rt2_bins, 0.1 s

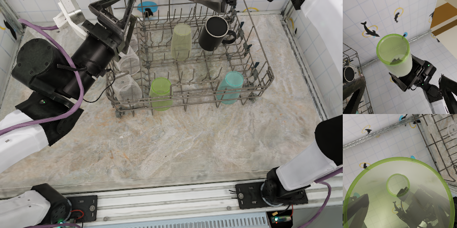R 391 -84 412, 29 93 -21, -40 -8 -91, 80. L 317 45 399, 72 -64 28, -45 -13 88, 95. Camera -48 -4 686, 44 -4 -90, -8 -100 0

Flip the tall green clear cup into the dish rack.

0 128 128 129 128 127 128 95 128 128 129 128 128 128 0
